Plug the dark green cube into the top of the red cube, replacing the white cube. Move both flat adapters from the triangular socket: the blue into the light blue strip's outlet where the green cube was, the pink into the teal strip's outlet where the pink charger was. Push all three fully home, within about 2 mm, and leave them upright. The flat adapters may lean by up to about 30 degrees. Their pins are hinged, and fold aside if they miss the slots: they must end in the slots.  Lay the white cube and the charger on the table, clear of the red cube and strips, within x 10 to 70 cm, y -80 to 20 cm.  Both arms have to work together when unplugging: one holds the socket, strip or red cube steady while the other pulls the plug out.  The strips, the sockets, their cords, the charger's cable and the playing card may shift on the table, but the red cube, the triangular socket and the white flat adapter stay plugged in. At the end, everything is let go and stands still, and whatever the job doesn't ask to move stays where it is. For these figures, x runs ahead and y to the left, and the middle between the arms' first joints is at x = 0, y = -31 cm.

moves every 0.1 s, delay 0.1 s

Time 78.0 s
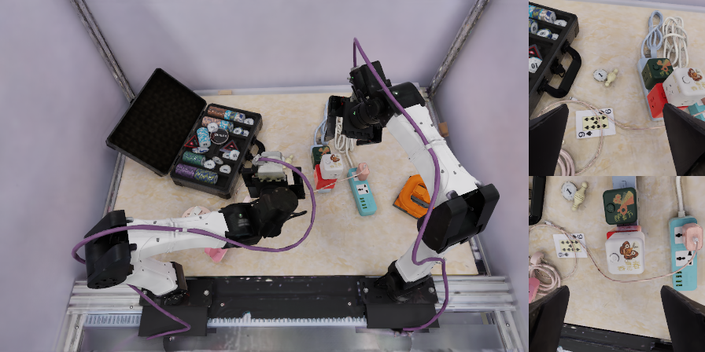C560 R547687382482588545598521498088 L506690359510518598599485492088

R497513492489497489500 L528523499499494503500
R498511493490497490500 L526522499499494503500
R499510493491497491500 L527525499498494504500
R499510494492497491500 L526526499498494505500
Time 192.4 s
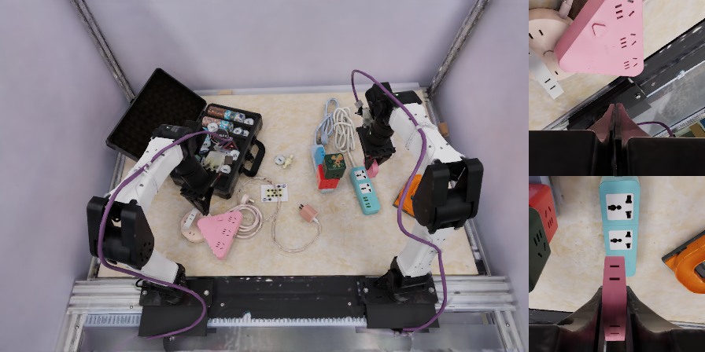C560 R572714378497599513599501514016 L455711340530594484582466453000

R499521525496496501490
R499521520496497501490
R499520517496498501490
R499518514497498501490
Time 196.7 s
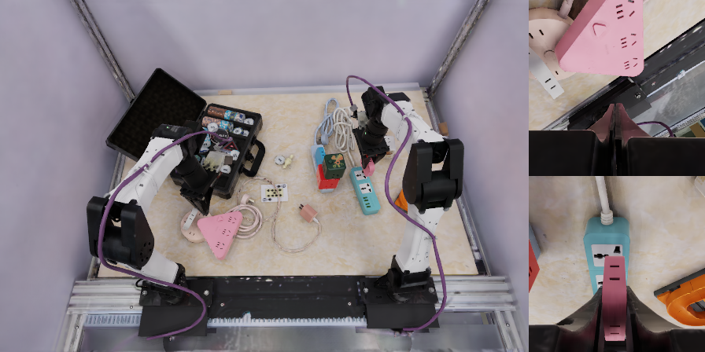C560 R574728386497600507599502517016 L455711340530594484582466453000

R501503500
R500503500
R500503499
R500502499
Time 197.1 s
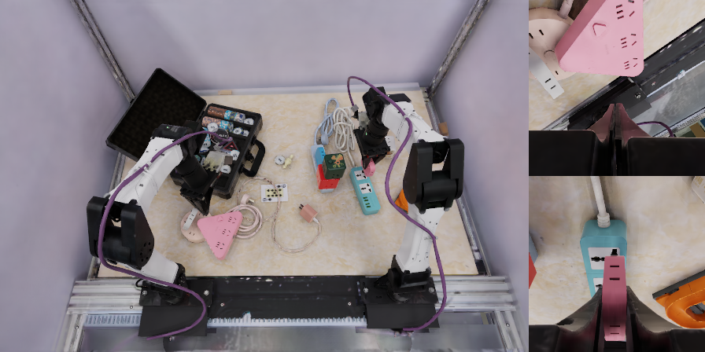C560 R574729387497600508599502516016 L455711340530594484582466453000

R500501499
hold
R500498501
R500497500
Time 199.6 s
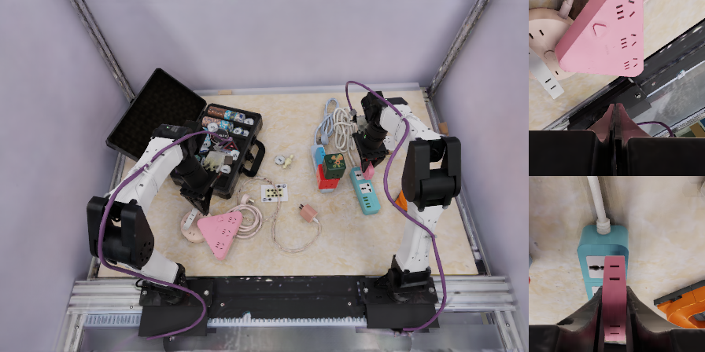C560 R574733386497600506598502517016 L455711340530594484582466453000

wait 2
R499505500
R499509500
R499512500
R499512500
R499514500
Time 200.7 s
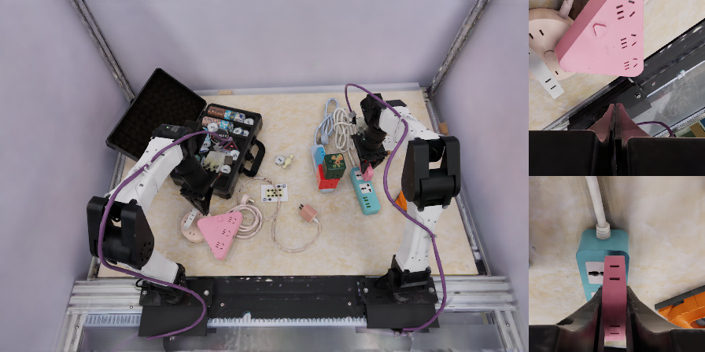C560 R574735386497600506598502517016 L455711340530594484582466453000

R499519500
R500519500
R500519500
R500519500
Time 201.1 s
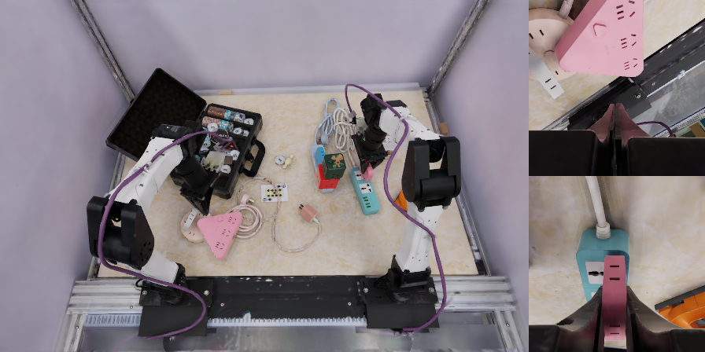C560 R574735386497600507598502517016 L455711340530594484582466453000

R499519500
R499519500
R500519500
R500519500
R500510500
R500500500
R499501500499500500535
R499501500499500500535
R500501500499500500531
hold
R500485500
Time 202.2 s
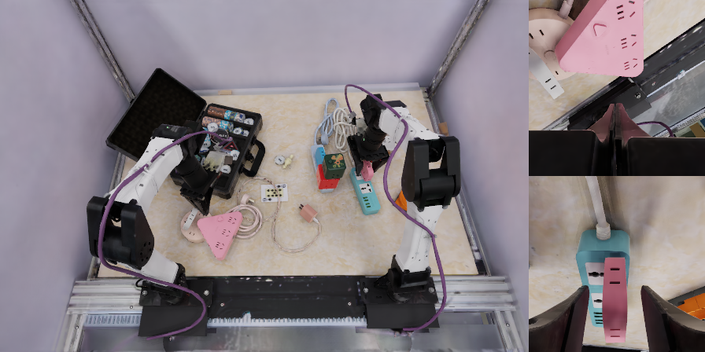C560 R574736386497600506598502517050 L455711340530594484582466453000

R500471500
R501457499
R501448498502500501500
R504445489505500501500
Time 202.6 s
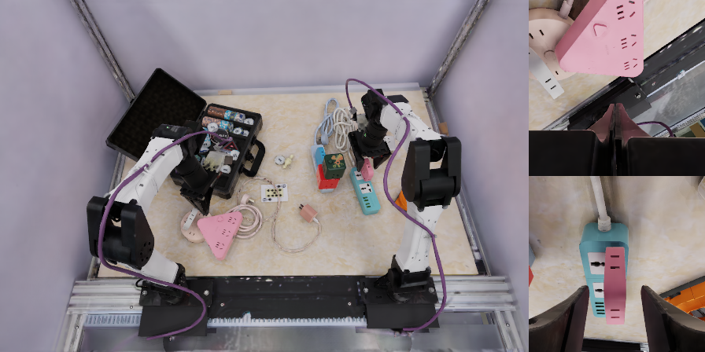C560 R574730387497600506598502517050 L455711340530594484582466453000

R507442481507500502500
R511436476511500502500
R514436474513500503500
R512456478509500502500
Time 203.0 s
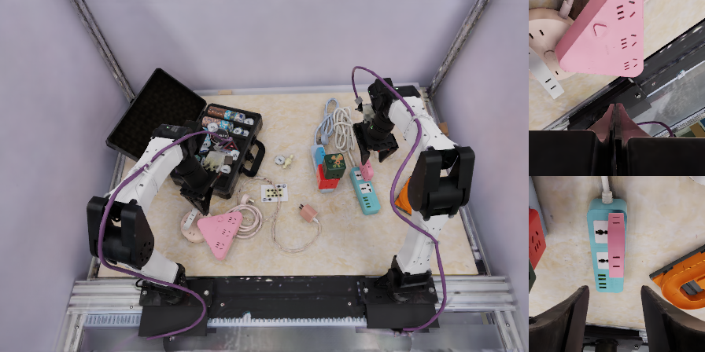C560 R575716384496599513598502518050 L455711340530594484582466453000

R509476485504500502500
R504492492
R502499494
R501498495
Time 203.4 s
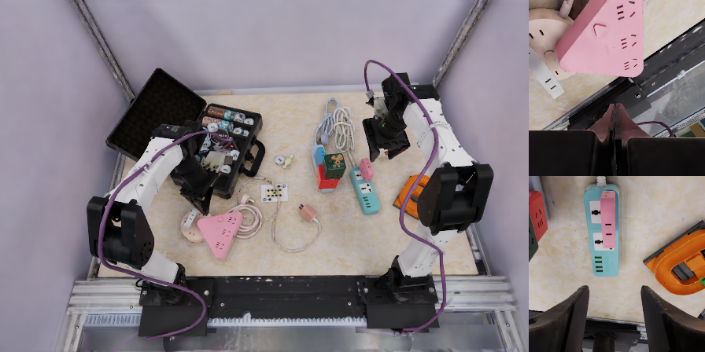C560 R578707380496598520599501516050 L455711340530594484582466453000

R501498495
R501498496
R501498497
R501497499
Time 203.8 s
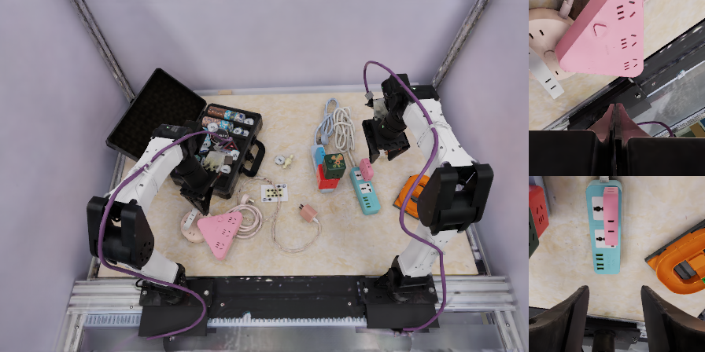C560 R577708379494598518598502518050 L455711340530594484582466453000

R501497500
R501497500
R500497500
R500497500
R500497500
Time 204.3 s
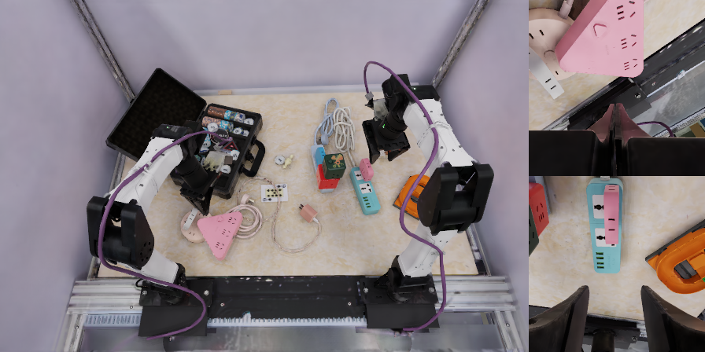C560 R577707379494598518598503518050 L455711340530594484582466453000

hold
hold
hold
hold
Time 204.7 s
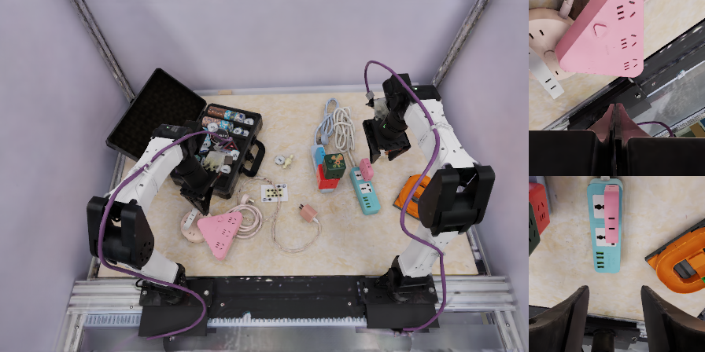C560 R577707379494598519598503518050 L455711340530594484582466453000

hold
hold
hold
hold
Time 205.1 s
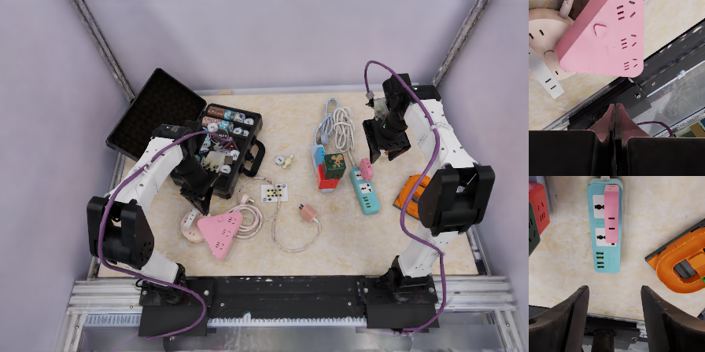C560 R577707379494598519598503518050 L455711340530594484582466453000

hold
hold
hold
hold
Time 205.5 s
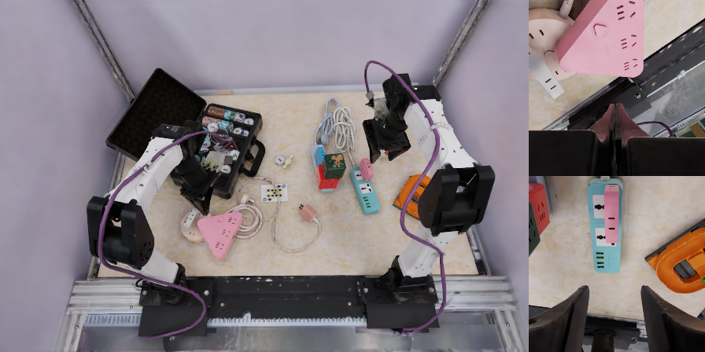C560 R577707379494598519598503518050 L455711340530594484582466453000

hold
hold
hold
hold
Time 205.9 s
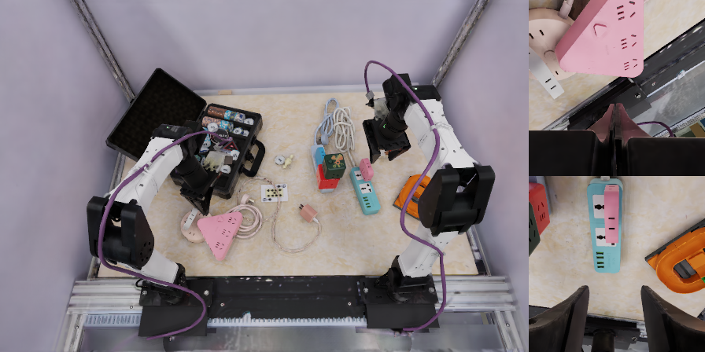C560 R577707379494598519598503518050 L455711340530594484582466453000

done
